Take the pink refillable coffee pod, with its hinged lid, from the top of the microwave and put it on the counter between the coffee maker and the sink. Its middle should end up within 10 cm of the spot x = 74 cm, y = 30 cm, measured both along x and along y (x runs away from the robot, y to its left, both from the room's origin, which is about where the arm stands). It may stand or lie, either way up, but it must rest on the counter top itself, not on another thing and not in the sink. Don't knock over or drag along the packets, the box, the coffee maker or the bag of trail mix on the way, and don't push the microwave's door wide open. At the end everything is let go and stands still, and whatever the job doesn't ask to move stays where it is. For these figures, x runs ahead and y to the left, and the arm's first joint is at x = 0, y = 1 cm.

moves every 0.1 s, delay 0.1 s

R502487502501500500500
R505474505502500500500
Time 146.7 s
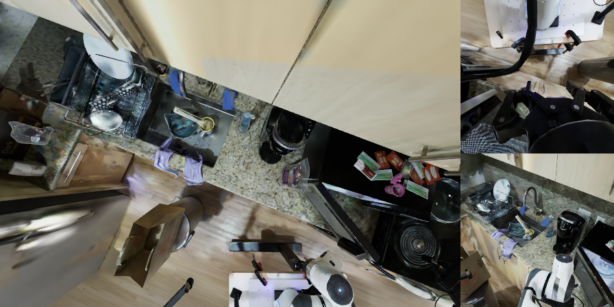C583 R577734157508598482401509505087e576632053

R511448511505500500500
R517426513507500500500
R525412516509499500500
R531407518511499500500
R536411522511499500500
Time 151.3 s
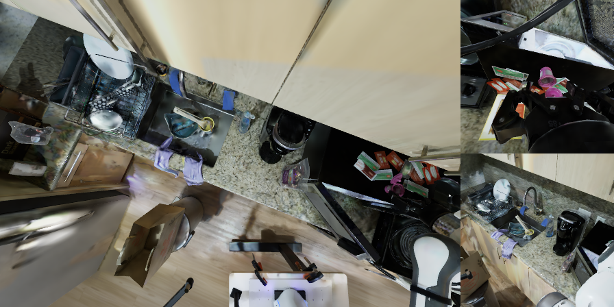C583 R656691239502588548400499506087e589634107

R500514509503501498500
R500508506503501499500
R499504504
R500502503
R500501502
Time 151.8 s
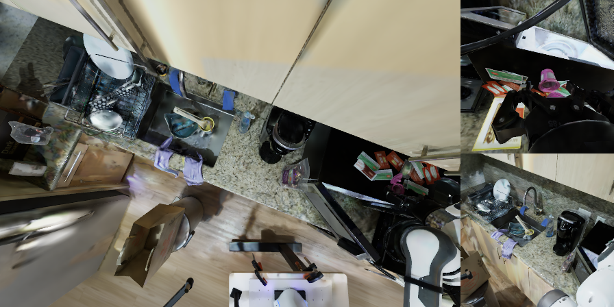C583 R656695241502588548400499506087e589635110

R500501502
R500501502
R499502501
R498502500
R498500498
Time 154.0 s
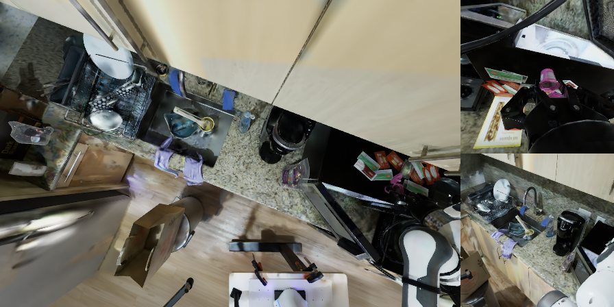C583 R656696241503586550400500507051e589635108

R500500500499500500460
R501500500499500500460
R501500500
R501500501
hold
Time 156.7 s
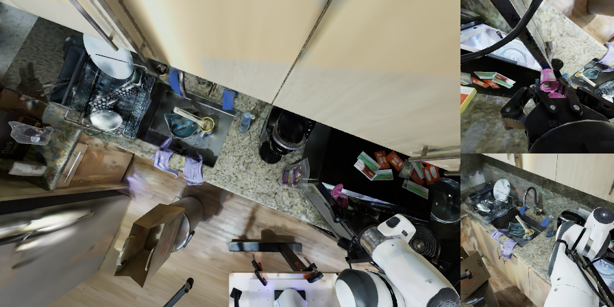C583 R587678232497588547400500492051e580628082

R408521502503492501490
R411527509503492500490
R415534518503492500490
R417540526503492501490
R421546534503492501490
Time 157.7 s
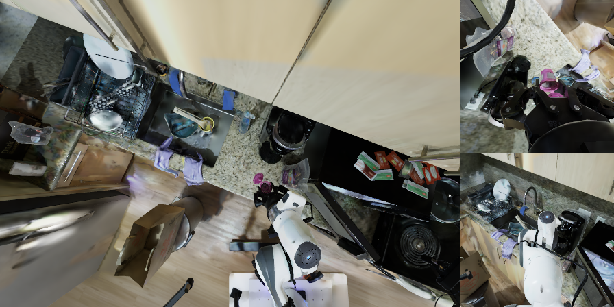C583 R527706245487588546404501470051e570633103

R447572541502495502490
R452576539502495502490
R459579536503497502490
R463582534503498502490
R470578529503499502490
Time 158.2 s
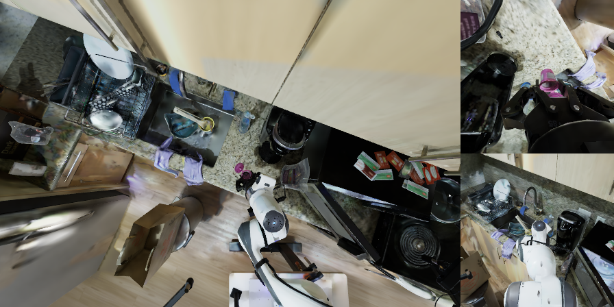C583 R511735257483588544407500464051e563644124

R475572525503500501490
R482558521503501501490
R486546518504501501490
R489530514504501501490
R491519511504500501490
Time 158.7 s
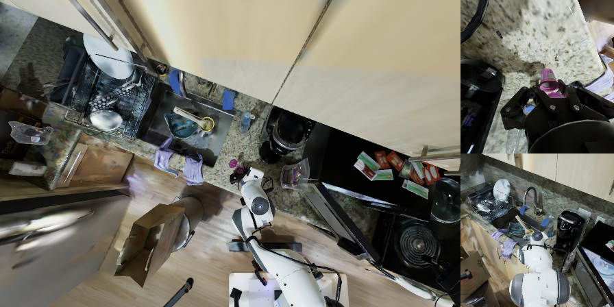C583 R505762263483588544407500464051e558658138

R492508508504500501490
R493500505503500501490
R494496503503500501490
R494495502503500501490
R495496501
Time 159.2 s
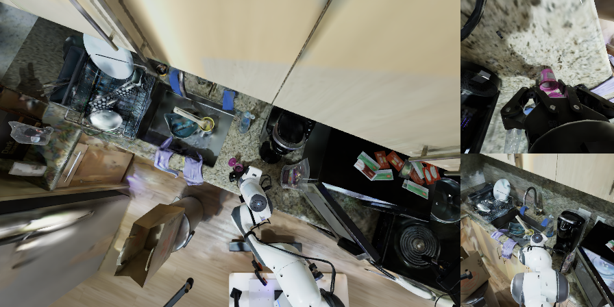C583 R504766265483588544407500464051e556662141

R495497500
R495498500
R497499499
hold
R501500498
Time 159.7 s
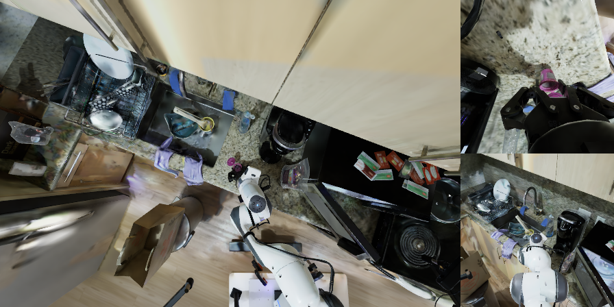C583 R502765266482587546407500463051e556662141

R502500498
R502500498
R501500498
R501499498
R501499498
R500499498
R500498498
R500498499
R500498499
R500498499
R500498499
R500499498
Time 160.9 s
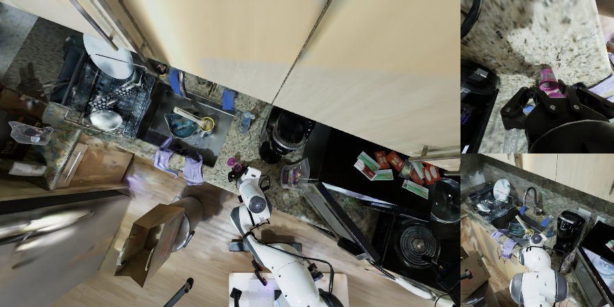C583 R502766266482587547407500464051e556662141

R501499498
hold
hold
hold
hold
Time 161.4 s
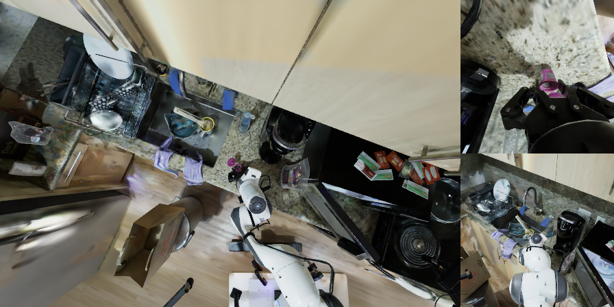C583 R503765265482587547407500464051e556661141

hold
R500504501
R500507501
R500506501
R499508502
R499510503
R499509503
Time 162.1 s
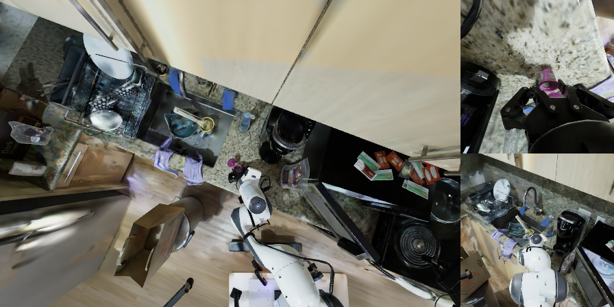C583 R503766264482587546407500464051e556661141

R499511504
R498512505
R498511506
R498513507
R498514506
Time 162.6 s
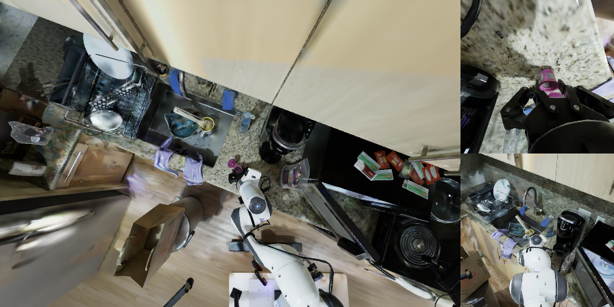C583 R503768264482587546407500464051e556661141

R498514506
R499514506
R499514505
R499514505
R499514505
R499514505
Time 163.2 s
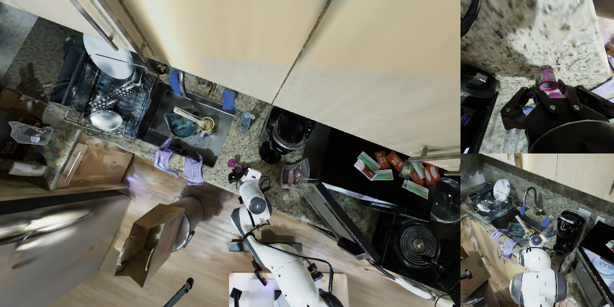C583 R503768264482587546407500464051e556662141

R500500500
R500500500
hold
hold
R500500500500500500537
R500500499500500500537
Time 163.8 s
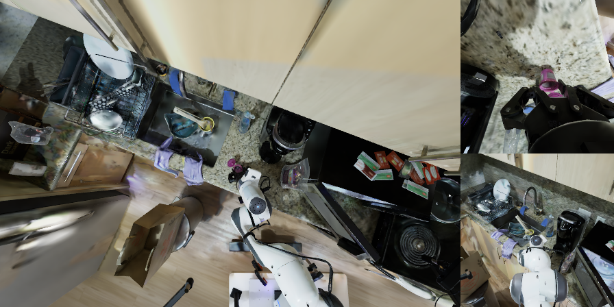C583 R503768264482586547407500464051e555662141

R500499499500500500537
R500497500500500500529
R501490498500500500519
R502484495500500500510
R505470487
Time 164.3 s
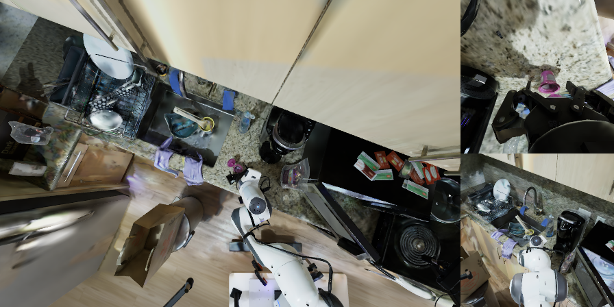C583 R503769264482587546407500464087e556661141

R508456479
R512446470
R514440464
R514448463
R513456465
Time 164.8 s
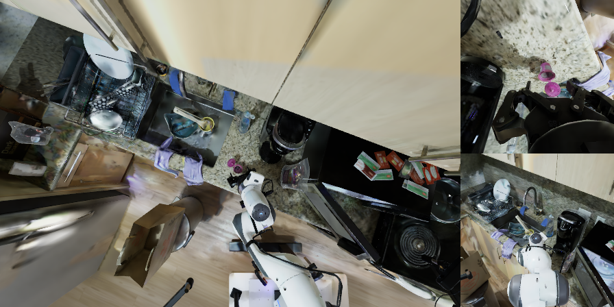C583 R505755260482585549407500464088e558654135

R509472472
R506485479
R504493485
R502496489
R501496492
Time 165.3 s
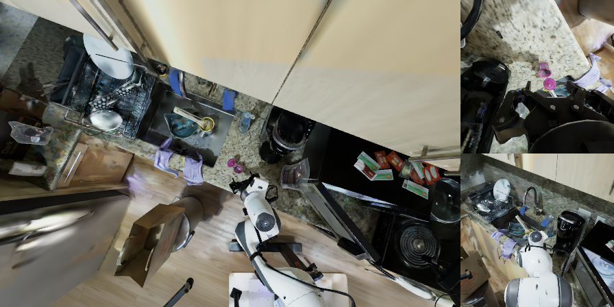C583 R507748254482586548407501464088e561646127

R500494493
R501493494
R501494495
R501496497
hold
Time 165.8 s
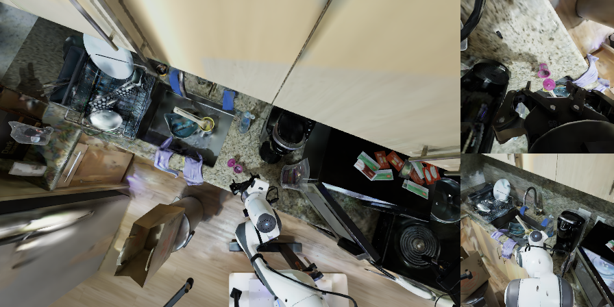C583 R507746253482587547407500464088e561646126

hold
R500502501
R500502502
R499501502
R499501502
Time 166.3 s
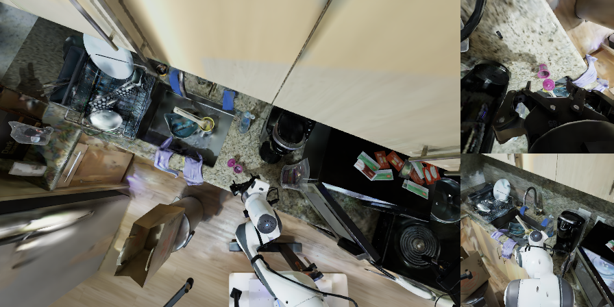C583 R508746252482587546407500464088e562645126

R499501502
R499501502
R499501502
R499501502
R499501502
R499501502
R499501502
R499501502
R499501502
R499500502
R499500502
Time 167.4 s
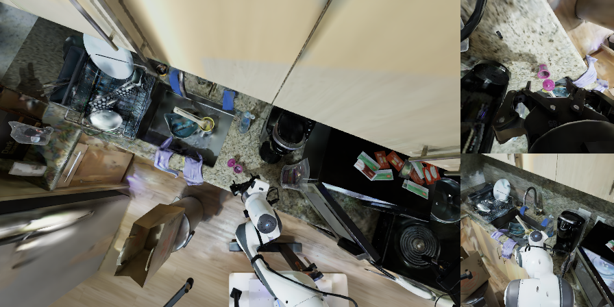C583 R508747252482587546407500464088e562645126

R499499503
R499499503
R499499502
hold
hold
hold
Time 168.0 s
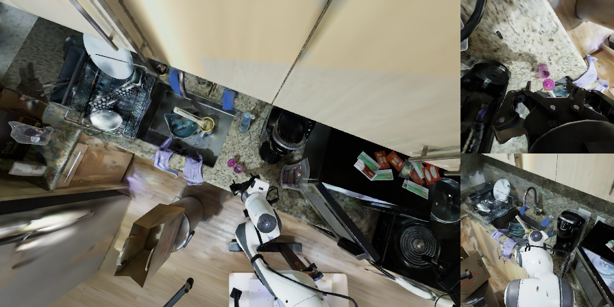C583 R507746253482587546407500464088e561645126

hold
hold
hold
hold
hold
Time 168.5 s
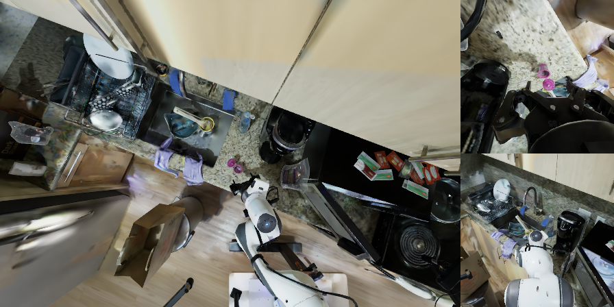C583 R507746253482587546407500464088e561645126

hold
hold
hold
hold
hold
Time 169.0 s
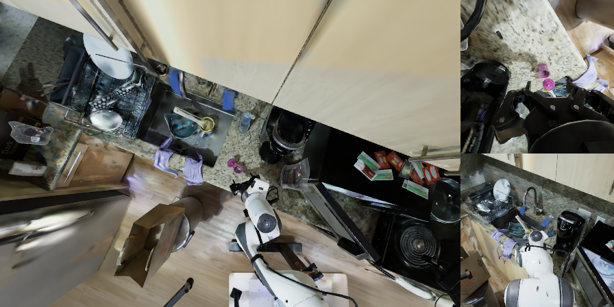C583 R507746253482587546407500464088e561645126

done
